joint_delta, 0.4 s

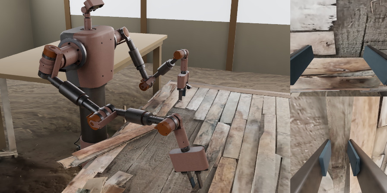R joints 159 -77 -72 -28 -5 78 -104, 739 -503 54, 33 0 -94, 94 -12 33, 24. L joints -114 -86 103 -110 -14 133 -19, 447 403 89, -2 -2 -100, -2 -100 2, 78. Camera 943 -1679 864, -32 88 -34, 94 34 0

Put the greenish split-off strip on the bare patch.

R510522598584429427388476
